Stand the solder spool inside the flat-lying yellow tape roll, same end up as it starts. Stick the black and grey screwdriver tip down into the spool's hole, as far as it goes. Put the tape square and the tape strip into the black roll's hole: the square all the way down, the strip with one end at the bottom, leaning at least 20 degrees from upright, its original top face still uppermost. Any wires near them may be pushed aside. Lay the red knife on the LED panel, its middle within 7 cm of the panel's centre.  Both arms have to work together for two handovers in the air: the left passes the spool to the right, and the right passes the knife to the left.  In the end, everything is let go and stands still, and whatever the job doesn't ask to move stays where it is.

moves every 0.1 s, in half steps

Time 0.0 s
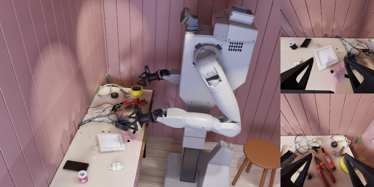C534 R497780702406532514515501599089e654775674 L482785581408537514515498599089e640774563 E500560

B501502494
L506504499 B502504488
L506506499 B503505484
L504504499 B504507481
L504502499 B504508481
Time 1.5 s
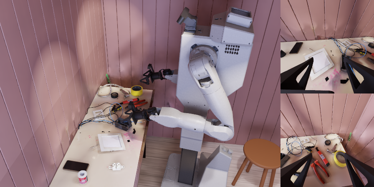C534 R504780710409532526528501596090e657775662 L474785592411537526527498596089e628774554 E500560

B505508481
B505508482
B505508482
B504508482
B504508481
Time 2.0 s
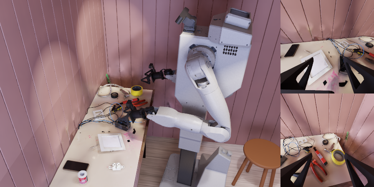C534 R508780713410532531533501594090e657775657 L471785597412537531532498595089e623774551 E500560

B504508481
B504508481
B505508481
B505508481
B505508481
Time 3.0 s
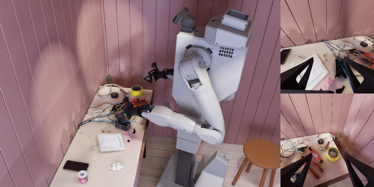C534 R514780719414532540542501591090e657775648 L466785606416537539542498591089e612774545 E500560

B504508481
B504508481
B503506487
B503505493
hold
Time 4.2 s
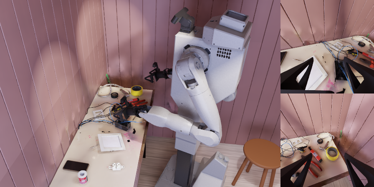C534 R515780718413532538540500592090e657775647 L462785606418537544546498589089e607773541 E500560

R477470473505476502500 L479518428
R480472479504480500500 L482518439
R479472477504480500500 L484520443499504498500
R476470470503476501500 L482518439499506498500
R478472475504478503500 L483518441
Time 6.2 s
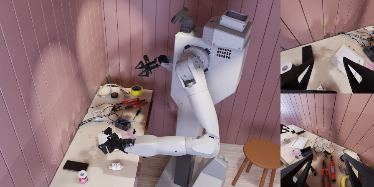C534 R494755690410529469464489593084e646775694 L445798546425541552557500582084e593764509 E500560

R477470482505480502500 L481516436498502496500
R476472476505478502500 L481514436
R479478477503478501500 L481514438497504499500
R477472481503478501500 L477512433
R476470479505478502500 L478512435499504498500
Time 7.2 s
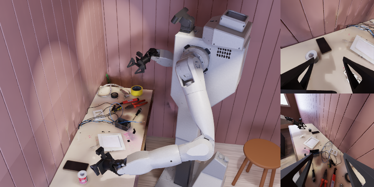C534 R485743677427531438432483572084e623770713 L438806515429545555561499579084e582758497 E500560

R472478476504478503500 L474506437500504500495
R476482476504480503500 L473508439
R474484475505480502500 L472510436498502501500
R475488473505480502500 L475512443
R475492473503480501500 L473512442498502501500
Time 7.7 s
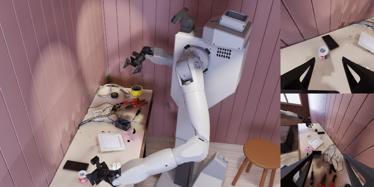C534 R480741669440533427420481557084e611767718 L433809500431545557564500577079e573756494 E500560

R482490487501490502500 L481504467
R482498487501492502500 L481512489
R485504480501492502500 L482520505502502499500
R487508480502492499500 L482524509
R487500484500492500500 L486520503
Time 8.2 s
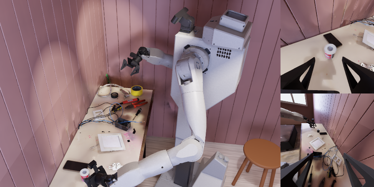C534 R476742665446533423416480551084e605767718 L430814499432545558565499576079e567756494 E500560

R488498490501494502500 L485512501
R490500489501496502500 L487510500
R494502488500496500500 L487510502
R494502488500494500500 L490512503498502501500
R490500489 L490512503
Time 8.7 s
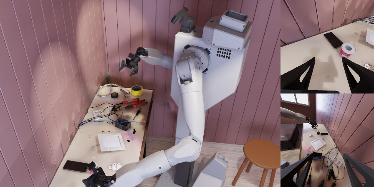C534 R474742663448533421414479547084e602766718 L428817499432545558565500576079e565757495 E500560

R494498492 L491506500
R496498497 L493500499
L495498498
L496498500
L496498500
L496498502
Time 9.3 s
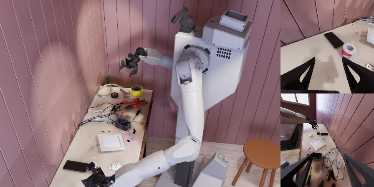C534 R474742662449533421414479547084e601766718 L427817499432545558565500576079e564758495 E500560

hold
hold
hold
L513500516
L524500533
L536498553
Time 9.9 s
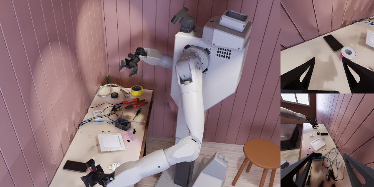C534 R474742662449533421414479547084e601766718 L427814504432544558566502575079e565758496 E500560

L553510560
L552514548
L543520552
L533522560
L523516549
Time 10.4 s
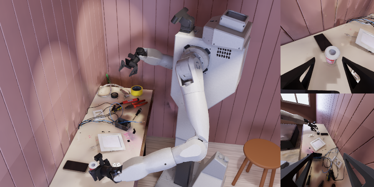C534 R474742662449533421414479547084e601766718 L436818517432544559566501575079e574761499 E500560

L501526533
L487540518
L480540513
L477518516
L481512512
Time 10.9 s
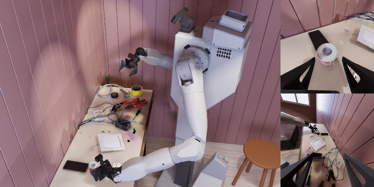C534 R474742662449533421414479547084e601766718 L435827522433545559566500575079e572763503 E500560

L486516507
L490520507
L490514507
L491510505
L492510506
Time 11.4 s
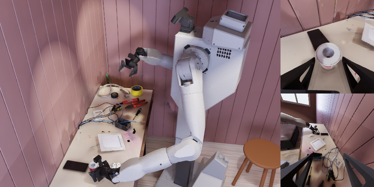C534 R474742662449533421414479547084e601766718 L432830523433545558566500575079e569765504 E500560

L492512506
L492510506
L495506503500498500460
L498500501500498500460
L501500502500500500460
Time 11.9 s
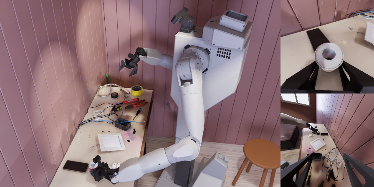C534 R474742662449533421414479547084e601766718 L431832524432545558565500576051e567766506 E500560

L500500500500500500460
L502500499502500499460
L503500501502500499460
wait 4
L500474500
L500448500498502501490
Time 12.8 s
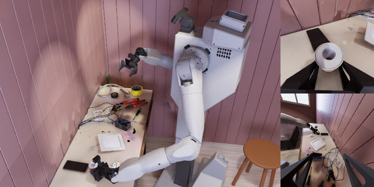C534 R474742662449533421414479547084e601766718 L431831525433546558565499576051e568765505 E500560

L499404507497506504490
L498378510497508504490
L503374532494514505490
L510386560492520506490
L521408586489526505490
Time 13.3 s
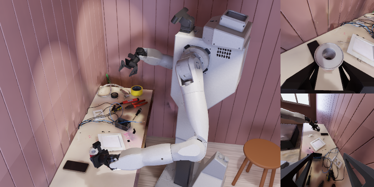C534 R474742662449533421414479547084e601766718 L434807532439549562572503569051e573759497 E500560

L522416596488530506490
L521418597488530506490
L520416596488530506490
L520416596488530506490
L521416597488530506490
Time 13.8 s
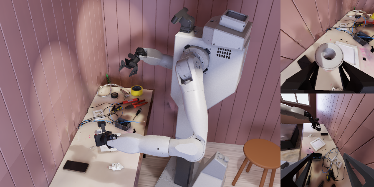C534 R474742662449533421414479547084e601766718 L439792553453554569586510550051e570753490 E500560

L522418599488530506490
L522416599488530506490
L519414598489528505490
L515410600488528508490
L515410600488530508490
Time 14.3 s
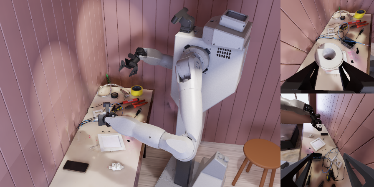C534 R474742662449533421414479547084e601766718 L447774578471563572596516525051e556745484 E500560

L517410599488530508490
L514414594491528509490
L513420592491528509490
L514438585492524506490
L509446579493522508490
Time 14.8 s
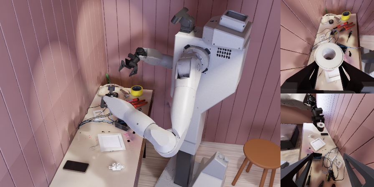C534 R474742662449533421414479547084e601766718 L452762599486569571598519501051e536738483 E500560

L505454563496516509490
L504462556495514507490
L501472542496510506490
L502472553496512506490
L507476553498512505490
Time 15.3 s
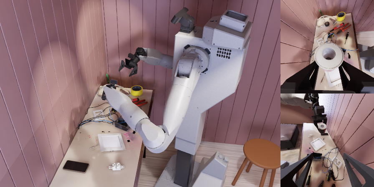C534 R474742662449533421414479547084e601766718 L455758611492572569597520490051e523736488 E500560

L508474568496516506490
L509476574495518507490
L502476569495516507490e441512551
L504476579496518506490e437516561
L510478589496520506490e435522574
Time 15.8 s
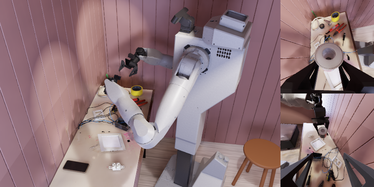C534 R474742662449533421414479547084e601766718 L459759624500576565595520476051e512737497 E500560

L510478585496518506490e440520571
L511476591496518506490e437518579
L510476589496518506490e438516581
L509476583496518506490e444514578
L503476559498512505490e461508556
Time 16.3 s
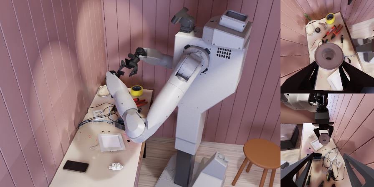C534 R474742662449533421414479547084e601766718 L463759640508580560590520462051e502741510 E500560

L500474547500508504490
L499482537500506504490
L500488531499506503490
L499486528501504502490
L502486526501504502490
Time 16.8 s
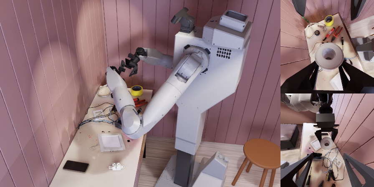C534 R474742662449533421414479547084e601766718 L464757647510581558588520457051e497742518 E500560

L502488521501504502490
L501490520501504502490
L499488521
L499488521502504504490
L499490516
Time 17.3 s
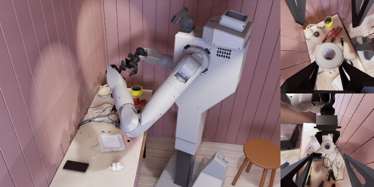C534 R474742662449533421414479547084e601766718 L464757651511582557587520454051e495743522 E500560

L500490509
L498490505
L497490504
L497490504
L497490504
L499492503
L499494503
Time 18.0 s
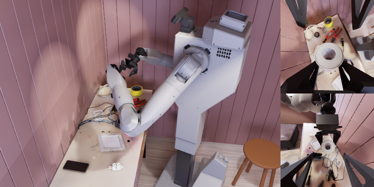C534 R474742662449533421414479547084e601766718 L464757651511582557586520454051e495742522 E500560

L499496503
L501496502
hold
hold
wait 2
R489512483502498499493
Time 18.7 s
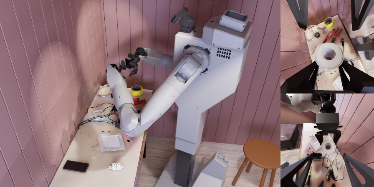C534 R473742662449533421414479547083e600766718 L464756651511581557586521454051e495743523 E500560

R479522473502498499493
R476522470
R481512481
R484508486
R486504487
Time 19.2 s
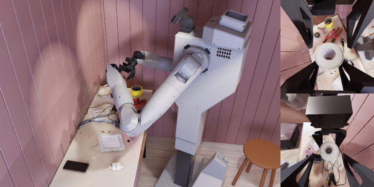C534 R470747656450534420413480545077e597768715 L464756651511581557586521454051e495743523 E500560

R486502487
R490504485
R490504489
R491504491
R490504489
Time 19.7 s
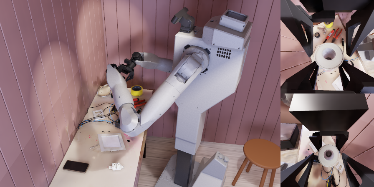C534 R468748653450534420413479545077e595768712 L464756652511581557586521454051e495743523 E500560

R491502491
R494500496500500500460
R496498502501500502460
R497500504501502502460
R501500502500502500460
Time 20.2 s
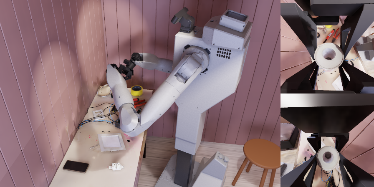C534 R466748652450534420413479545055e594768712 L464756652511581557586521454051e495743523 E500560

R501500502500500500460
R499500503500500500460
hold
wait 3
L500500500500500500523
L500500500500500500523
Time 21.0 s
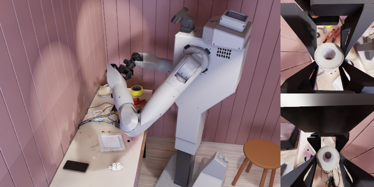C534 R466749652450534421413479545055e594768712 L464756652511581558586521454060e495742523 E500560

L500500500500500500521
L502504499
R501494497 L504506498
R500494500 L502504499
R500494500 L502504499
R505502513 L498478483
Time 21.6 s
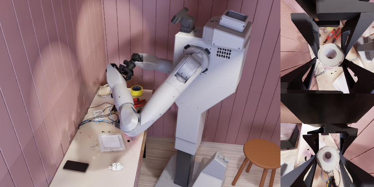C534 R467749652450534420413480545055e595769712 L464755652511581558586521454073e494742522 E500560

R510512529500502500490 L495454464
R512518532 L492448463
R519532542502508495490 L483448459
R526542547502512490490 L491448460
R527540549502514490490 L497452463
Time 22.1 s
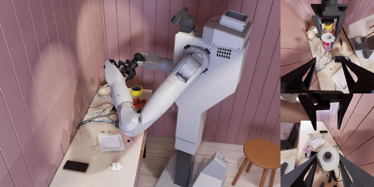C534 R470754661447536423415481550055e601769714 L463743643512580558586521453073e493737517 E500560

R527546553503516489490 L493472477
R529546552503518487490 L494490492
R526540547503516489490
R527542549503516489490
R529544552503518487490
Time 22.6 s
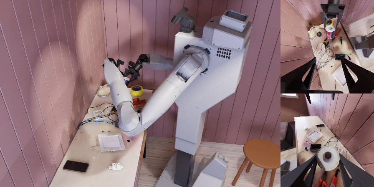C534 R476763674440543432422487561055e613769716 L462740641510581558586522454073e493734514 E500560

R527542549503518489490
R529546548503516487490
R530546550503516487490
R527540549503516489490
R530542550505518488490
